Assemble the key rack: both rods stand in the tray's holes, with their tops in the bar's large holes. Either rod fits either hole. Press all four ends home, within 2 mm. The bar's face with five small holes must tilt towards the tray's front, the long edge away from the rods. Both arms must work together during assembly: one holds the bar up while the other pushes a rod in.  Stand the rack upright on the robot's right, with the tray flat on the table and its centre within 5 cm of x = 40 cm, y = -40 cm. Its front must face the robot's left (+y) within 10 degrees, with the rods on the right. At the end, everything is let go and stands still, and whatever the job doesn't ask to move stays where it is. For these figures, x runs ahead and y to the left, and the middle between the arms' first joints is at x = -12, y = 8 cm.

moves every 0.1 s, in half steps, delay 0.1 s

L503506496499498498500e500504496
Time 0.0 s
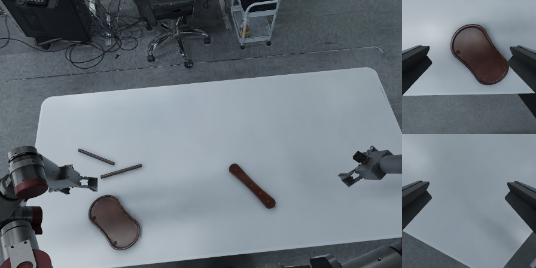C565 R624755332497596529570481569082e673711299 L393754310502600502600497510082e356709278

L509522487493494490500e496518482
R504502498 L514540475489488481500e492534461
R502502499 L515556463483478475500e487546442
L511566454480472472500e484550423
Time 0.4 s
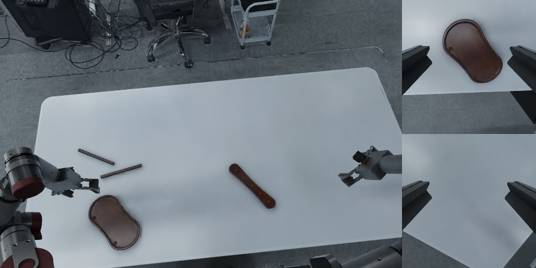C565 R624755333497596529570481569082e673711299 L396759308512599498598488515082e354712273

L499572449479466470500e483550406
L487574446480462472500e481544393
L469574442480458477500e483532388
L453570441480458483500e483518388
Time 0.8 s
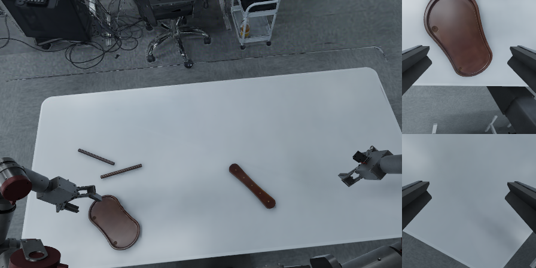C565 R624755333497596529570481569082e673711299 L394774298536593493585470543082e350721252

L442564441484460490500e487506397
L440556447487464495500e489500410
L448544452487472497500e492494430
L465528466491482500500e497496457
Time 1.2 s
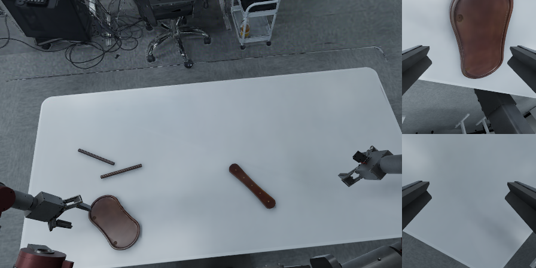C565 R624755333497596529570481569082e673711299 L384783291542590495572470562082e348722236

L484512481496492500500e499500480
L496506491
L500504496
L500504496
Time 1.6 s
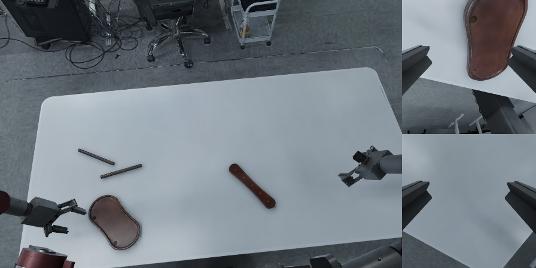C565 R624755333497596529570481569082e673711299 L381785288543590496569471566082e348722231

L500504496
L499504494
L498504496
hold
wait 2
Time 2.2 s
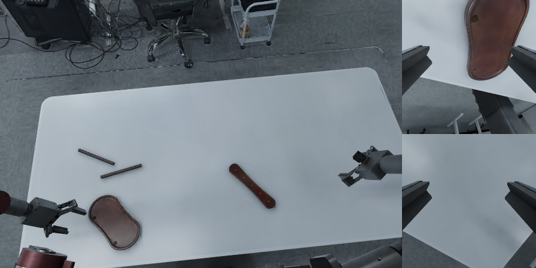C565 R624755333497596529570481569082e673711299 L381785288543590495569471567082e348723231

hold
L519530493e510512488
L562594472498498501500e536536460
L602632450e558548436
L598604450499498498500e551538441
L550546471e527516469
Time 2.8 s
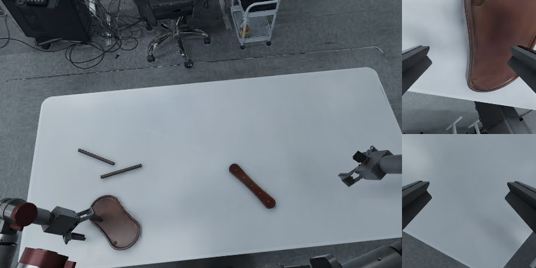C565 R624755333497596529570481569082e673711299 L394803282542590496568471568082e354728224

L511510490
hold
hold
hold
L500500500500500500460
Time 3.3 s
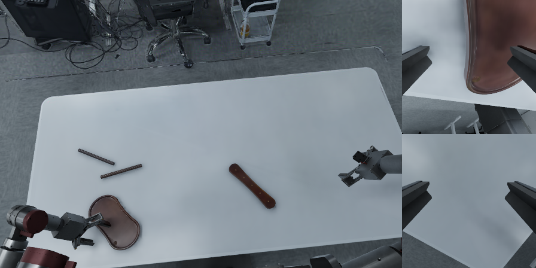C565 R624755333497596529570481569082e673711299 L398807280543590495567471568082e357730221

L500500500500500500460
L500500500500500500460
L500500500500500500460
L500500500500500500462
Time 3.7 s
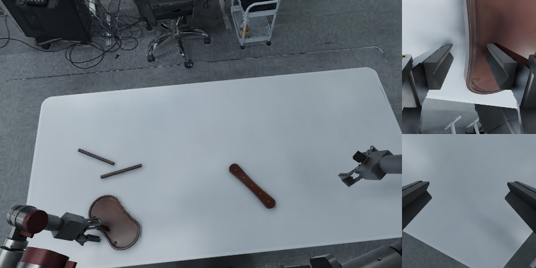C565 R624755333497596529570481569082e673711299 L398807280543590495567471568032e357730221

L500500500500500500475
L499502498500500500487
L500502500500500500487
L499502498498500501487
L497486499
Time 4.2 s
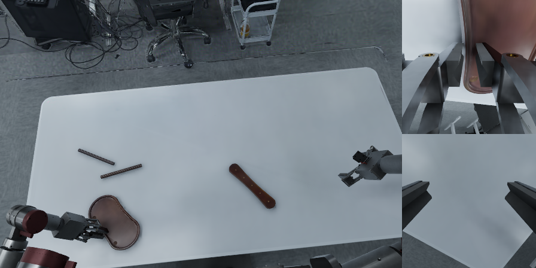C565 R624755333497596529570481569082e673711299 L399806280544590496567470568014e357730221

L498472501
L498482501500500500491
L498494501502500499491
L500500500500500500491
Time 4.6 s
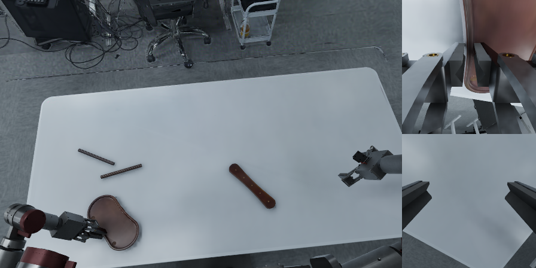C565 R624755333497596529570481569082e673711299 L398804280543590495567472568011e356729221

hold
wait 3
L518500505499506498491e504508513
L561502519500520496491e518524551
L598498536501536497491e533538595
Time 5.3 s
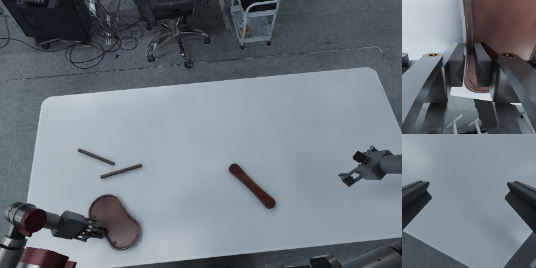C565 R624755333497596529570481569082e673711299 L401804281543590493570471566011e357730225

L609492549502544499491e545538623
L591486553506542504491e546524620
L559486542506528504491e532510584
L525490523504512503491e515502539
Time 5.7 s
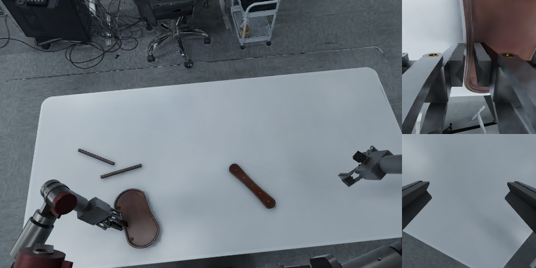C565 R624755333497596529570481569082e673711299 L419803288539590483585472544011e364736244

L506496508
hold
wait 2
L529504504498504496491e516506514
L595512516496516493491e558520559
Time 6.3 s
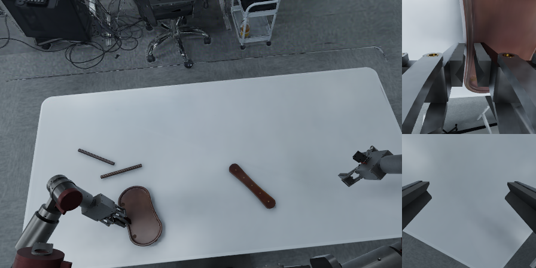C565 R624755333497596529570481569082e673711299 L423802290538591481587472541011e370737253

L663512529495530494491e607522605
L693498539499540498491e639508630
L671484541505540502491e636488618
L613482531508530503491e596482578
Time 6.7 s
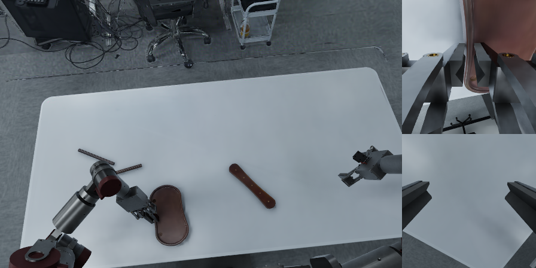C565 R624755333497596529570481569082e673711299 L452804294534589471593471522010e386739267

L548488516505512502491e541488533
L512496505
hold
hold
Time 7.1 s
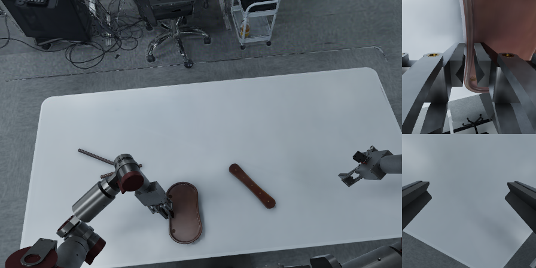C565 R624755333497596529570481569082e673711299 L463802297531591471595472513010e397737276

hold
L511500499499504498491e508496507
L538500499496512497491e528488522
L567500500496520497491e554476542
L593498503497526495491e576462554
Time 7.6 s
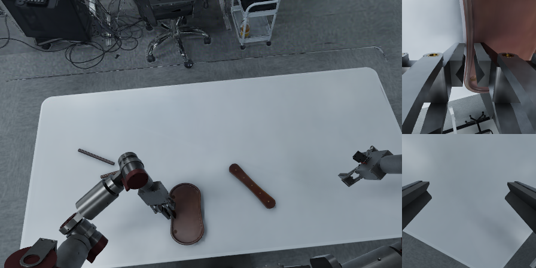C565 R624755333497596529570481569082e673711299 L467803297529590467596472508010e401735279

L596496509498528496491e586452558
L589492519502524499491e591442553
L575490526505520502491e584442544
L553490527506514504491e567448532
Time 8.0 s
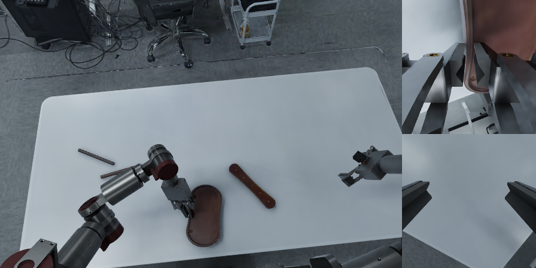C565 R624755333497596529570481569082e673711299 L484803299524589462595471491010e416726289

L535492521505508502491e542466517
L516494510e517486507
L504498503
hold
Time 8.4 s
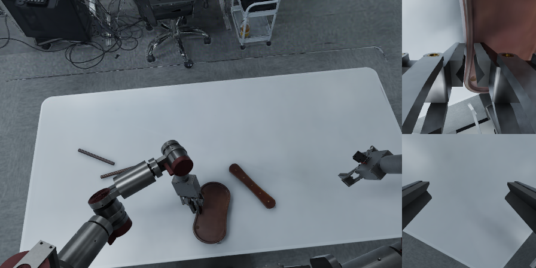C565 R624755333497596529570481569082e673711299 L490802302521590463595472485010e424720293

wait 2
L500512500
L501524502
L500518500
L501506497500500500540
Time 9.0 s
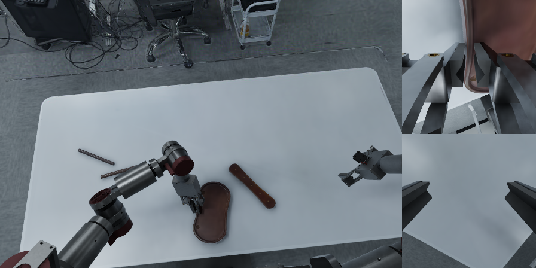C565 R624755333497596529570481569082e673711299 L490804302521590463595472485010e425720293

L501502497500500500540
L500498500500500500540e494490510
L497494504500500500540e491486513
L492474515500500500534
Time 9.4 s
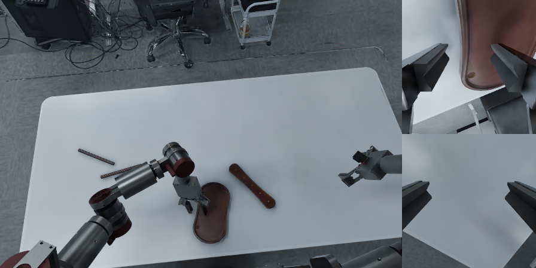C565 R624755333497596529570481569082e673711299 L490805302521590463595472485061e424719294

L490456521500500500521
L485434529500500500508
L482418536
L488448526
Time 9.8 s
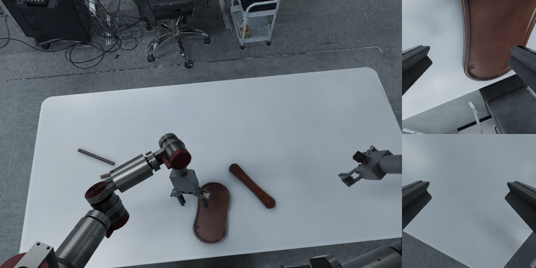C565 R624755333497596529570481569082e673711299 L488795306521590462595472485082e423715297

L496484511
hold
hold
L484504521501490502500e486502503
L434510579506466508500e452504506
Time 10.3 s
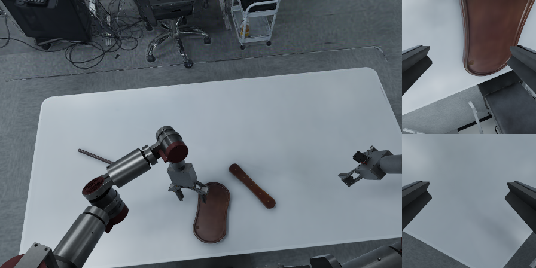C565 R624755333497596529570481569082e673711299 L487790309521590463595472486082e420712299

L360518647512436514500e408506507
L281520690514412520500e372504503
L205510698516394523500e348498490
L304502614512436514500e403498489
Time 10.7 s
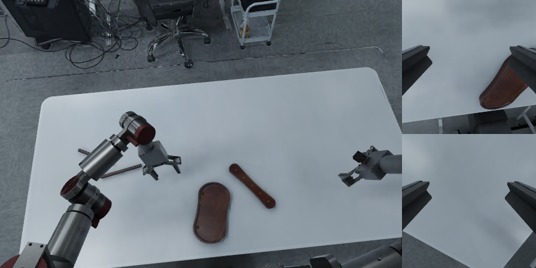C565 R624755333497596529570481569082e673711299 L454793340525595483593482533082e403713299

L279492591512434516500e403494479
L194476599515408522500e379486466
L273482560510438515500e413488473
L300474529511448513500e427488469
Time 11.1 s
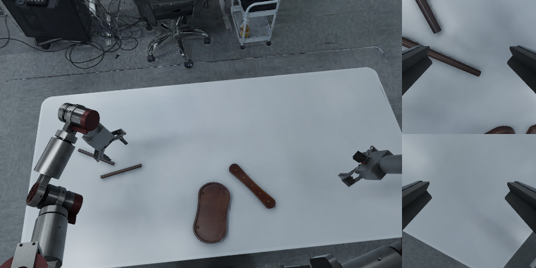C565 R624755333497596529570481569082e673711299 L403790360516599503564487576082e380711295

L281464521513440514500e422486463
L317468508509452513500e438486468
L426488499503482505500e476492487
L485498501
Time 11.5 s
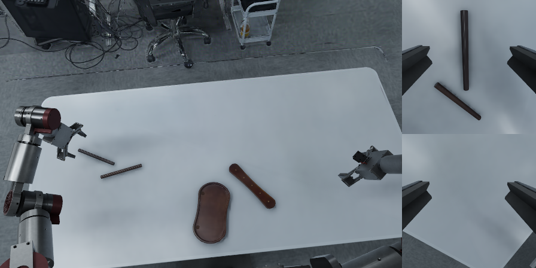C565 R624755333497596529570481569082e673711299 L367785364505599514536485592082e368709290

hold
hold
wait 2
L517528498e505518493
L559592489501500502500e523554480
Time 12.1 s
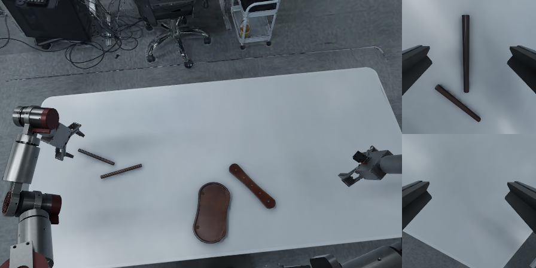C565 R624755333497596529570481569082e673711299 L367785364505599514536485592082e368710289

L597642470e536580464
L591628462497504499500e532568466
L545564473e516532483
L511516490
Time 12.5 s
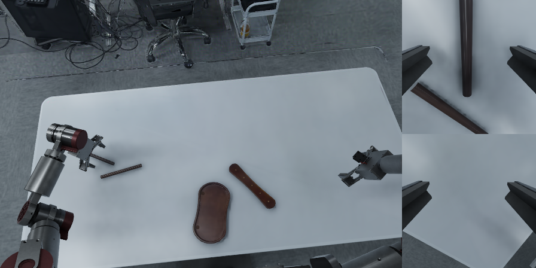C565 R624755333497596529570481569082e673711299 L383808359506599513537485592082e373721284

hold
hold
hold
L496502500500498500479
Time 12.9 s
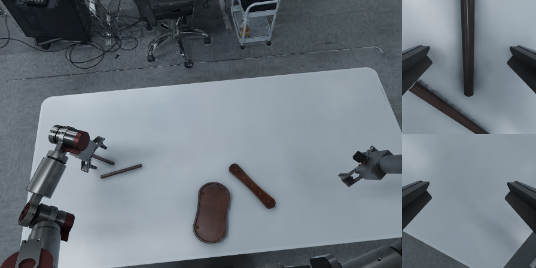C565 R624755333497596529570481569082e673711299 L383808359506599514537485592082e374721284

L488504499500496500479
L493502499500498500460
L497500499500500500460
L500500500500500500460
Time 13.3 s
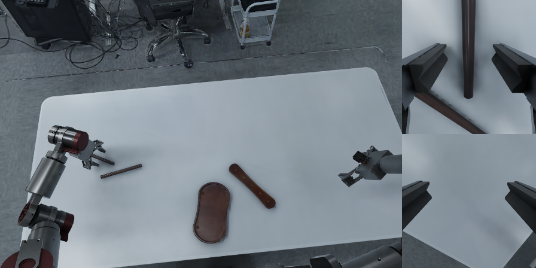C565 R624755333497596529570481569082e673711299 L382808360506599514536485592043e373721284

L500500500500500500467
L499500498500500500481
L500500500500500500488
L500502500500500500488
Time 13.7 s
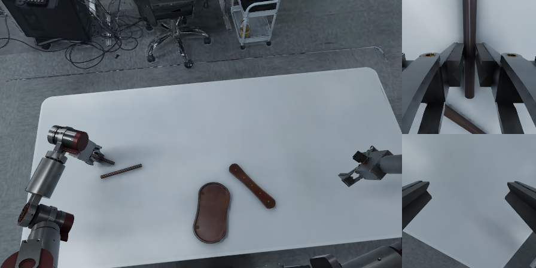C565 R624755333497596529570481569082e673711299 L382808360506599514536485592014e373721284

L500500500500500500488
L500472500
L500446500
L499430503
L498422501
L499452503
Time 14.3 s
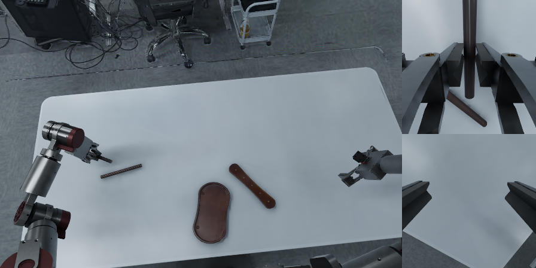C565 R624755333497596529570481569082e673711299 L382796359505599513536486592014e371719284

L497484504
hold
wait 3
L538486508499498489490e510498511
L638444526498494459490e535492534
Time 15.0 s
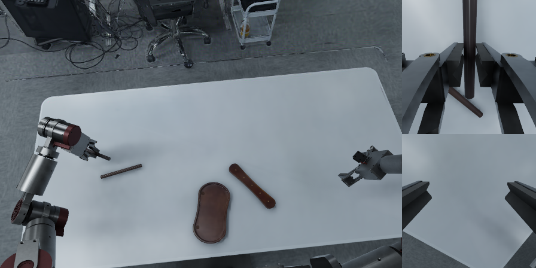C565 R624755333497596529570481569082e673711299 L383792359508599514535485592014e372716287

L756374541495496422490e566480561
L683400528498500445490e548484543
L710356515496508437490e559476547
L778280486490520411490e581460561
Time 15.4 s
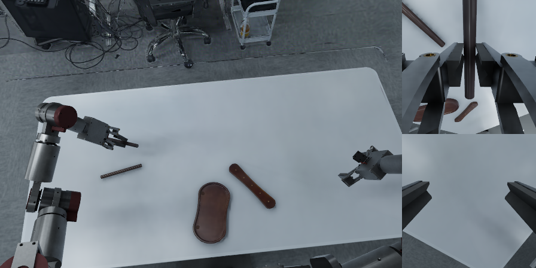C565 R624755333497596529570481569082e673711299 L421773364545588511525476594014e380714294

L693334490497518439490e559468542
L638354472496520455490e550468533
L615370466494520461490e543470528
L569420482500512478490e526482516
